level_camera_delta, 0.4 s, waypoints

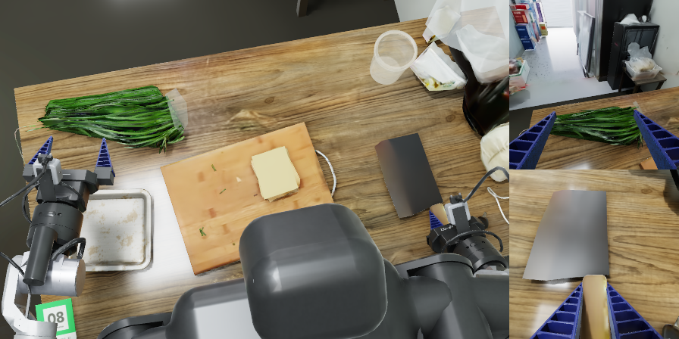R 419 1431 231, -21 68 70, 95 -3 32, 30. L -348 1198 332, 6 26 96, 100 -4 -5, 103. Camera 1444, 0 97 22, 100 0 0

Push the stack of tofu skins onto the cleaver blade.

R496492502500500501470 L525515497495510504490
